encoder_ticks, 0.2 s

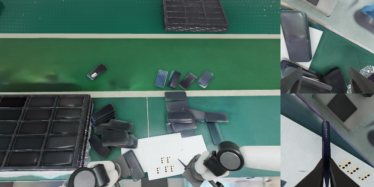R joints -66 50 -103 -127 -77 -42 -48, 175 -90 62, -1 0 -100, -67 74 0, 8. L joints -80 88 -113 -134 -45 -11 -50, 182 208 114, -1 0 -100, -46 89 0, 64. Camera 187 128 754, 45 -3 -89, -4 -100 2
1296,2618,879,607,1169,1565,1503,8,1142,3044,762,526,1532,1923,1480,64

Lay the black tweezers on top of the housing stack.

1307,2584,892,618,1198,1578,1476,0,1134,3058,768,536,1533,1901,1489,64
